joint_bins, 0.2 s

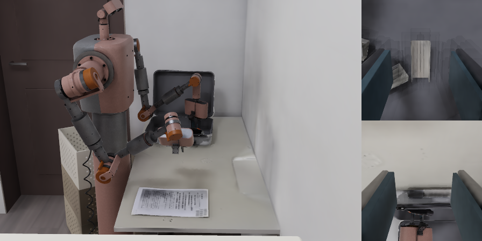R joints 111 -101 -83 -106 35 121 108, 334 -108 135, 2 67 -74, -100 3 0, 32. L joints -98 -94 96 -118 4 126 121, 374 418 33, 0 0 -100, -82 57 0, 34. Camera 518 -1776 879, -10 93 -34, 99 10 0

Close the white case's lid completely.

128 128 128 128 128 128 128 104 128 128 128 128 128 128 128 110
